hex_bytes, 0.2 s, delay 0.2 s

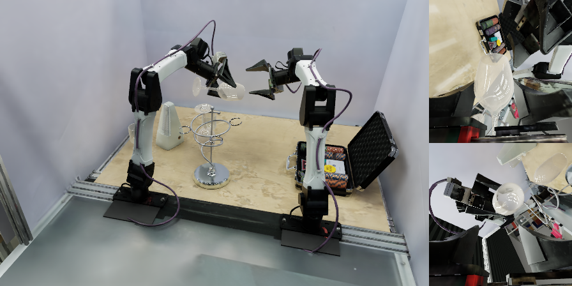R 141 510 1205, -93 31 21, 11 76 -64, 88. L 56 550 1212, 88 48 -1, 44 -80 -41, 76. Camera 859, 0 55 83, 100 0 0

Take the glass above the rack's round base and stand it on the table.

7FF7FB7FF8008008000008007FF7FF80080080F4CC
